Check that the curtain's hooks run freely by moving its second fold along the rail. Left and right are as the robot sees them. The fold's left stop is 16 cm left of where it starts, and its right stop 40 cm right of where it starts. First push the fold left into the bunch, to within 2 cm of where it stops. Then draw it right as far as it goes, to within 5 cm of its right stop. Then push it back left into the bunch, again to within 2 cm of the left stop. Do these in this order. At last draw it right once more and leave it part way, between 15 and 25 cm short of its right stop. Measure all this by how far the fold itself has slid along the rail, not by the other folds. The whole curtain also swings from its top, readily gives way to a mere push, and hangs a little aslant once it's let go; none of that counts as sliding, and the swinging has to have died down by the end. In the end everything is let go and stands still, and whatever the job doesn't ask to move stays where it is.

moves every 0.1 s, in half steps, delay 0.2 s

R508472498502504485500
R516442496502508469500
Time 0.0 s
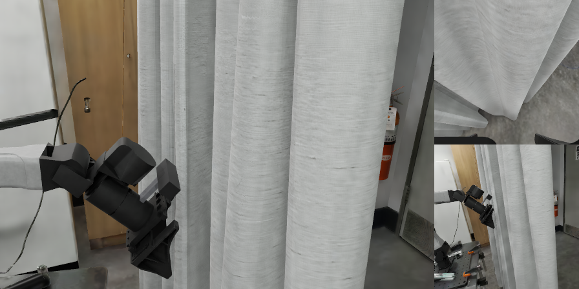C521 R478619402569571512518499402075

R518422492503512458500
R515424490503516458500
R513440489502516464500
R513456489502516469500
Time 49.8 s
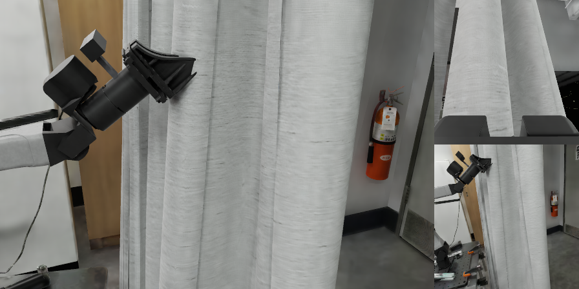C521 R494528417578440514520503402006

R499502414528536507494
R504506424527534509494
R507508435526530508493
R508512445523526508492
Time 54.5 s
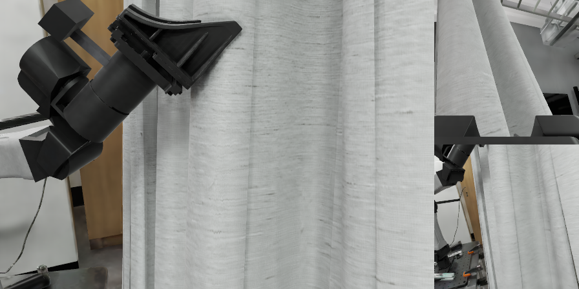C521 R504508363571430503507502400017

R509508480499508502490
R509508480499508502490
R506506481499508502490
R507508479499508502490
R506506481499508502490
R505508482499506502490
R505508482499506502490
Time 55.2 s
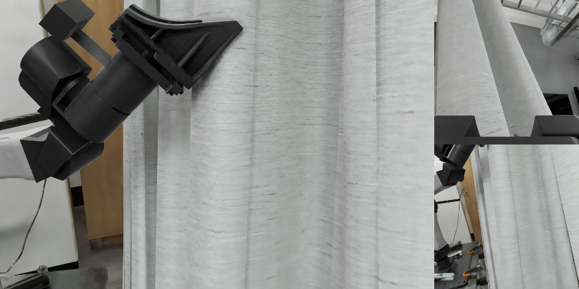C521 R504508363571430503506502400017

R507508483499506502490
R505508482499506502490
R505508482499506502490
R519514458497506501490
R533520434496506500490
R542526418497506501490
R548538412500508504490
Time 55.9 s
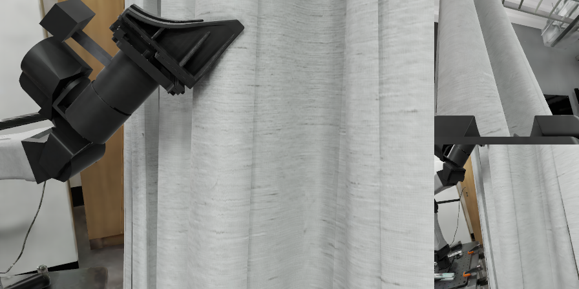C521 R505507361569428506507499400016

R552546410504508509490
R558554406508508514490
R563562402512510516490
R566568397513512517490
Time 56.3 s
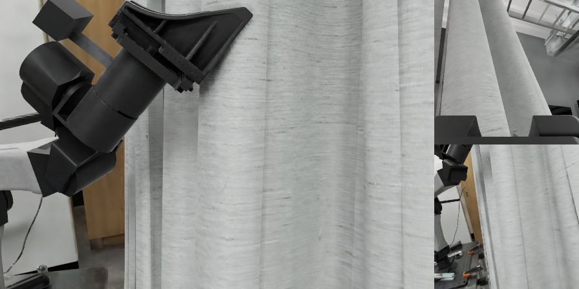C521 R506504354565424509507495400015

R569572392515512518490
R572576387519514520490
R567578398518514522490
R568582396519514523490
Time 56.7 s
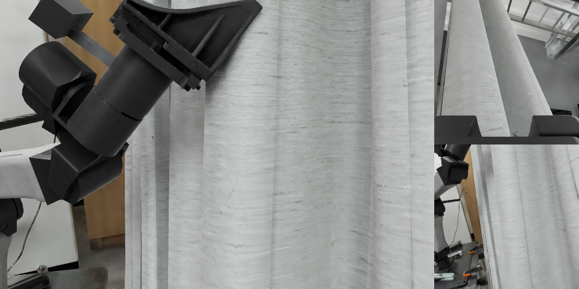C521 R508502349563423509507494400015

R571584391519514523490
R567584398518514522490
R568586396518514522490
R565586406518514522490
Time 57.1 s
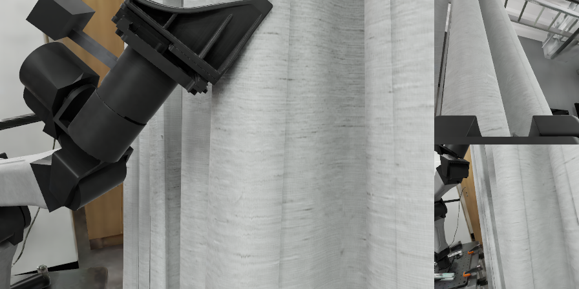C521 R510502344564423507506496400015

R567584398518514522490
R564584405516514521490
R559582414515514522490
R556582422513514521490
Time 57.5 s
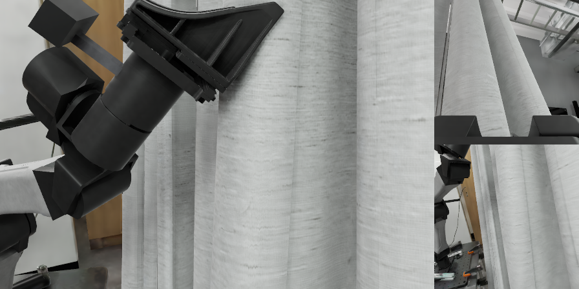C521 R511503341564423505506498400015

R554578425513514521490
R542570446513514521490
R533564462513512521490
R528562472513512521490
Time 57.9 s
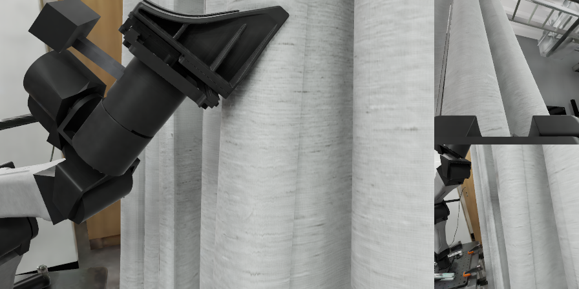C521 R512503339564423504506499400015

R525558480511512520490
R520542493510510519490
R515524506508506518490
R518524505504504516490
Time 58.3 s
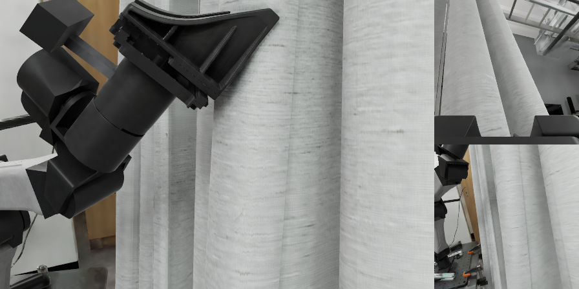C521 R510504340566425501504502400016

R517524503502502513490
R515522502500502512490
R513522501500502512490
R513522501500502512490
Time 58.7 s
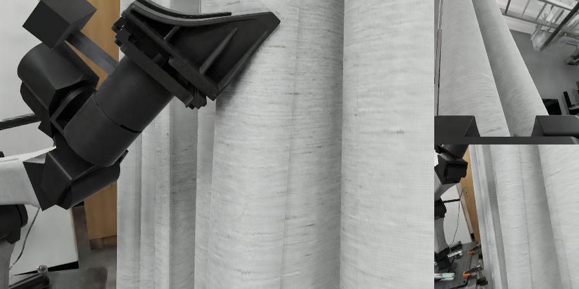C521 R510504340568427499503505400017

R515522502500502512490
R513520501500502509490
R513518501500502507490
R513518498
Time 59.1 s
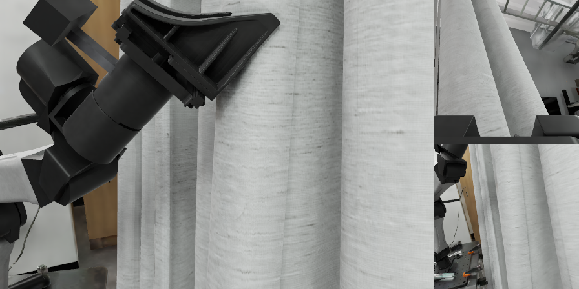C521 R510505341570428498502505400017

R512516495
R508512493
R507512492
R508512491
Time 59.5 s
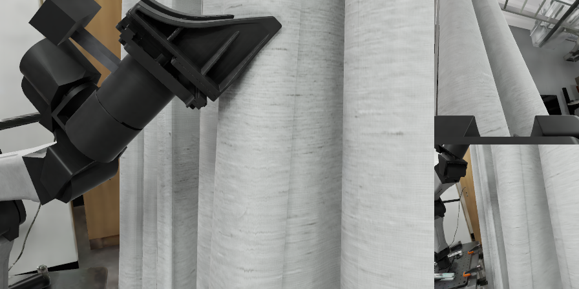C521 R511505342570429498502505400017

R508510491
R508510491
R507510492
R507510492
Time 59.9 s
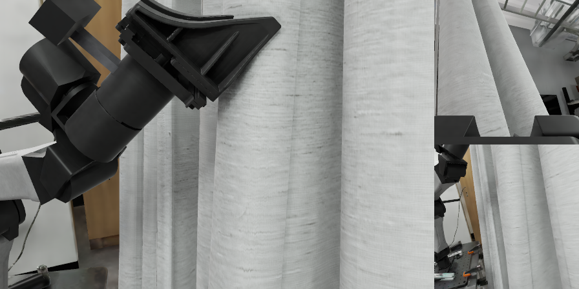C521 R511505342571429498502505400017

R508510491
R508510491
R508510491
R507510492
R522522469497500501490
R537534447
R544544435497502501490
R547552426
R546562416508510507490
R546570407511514509490
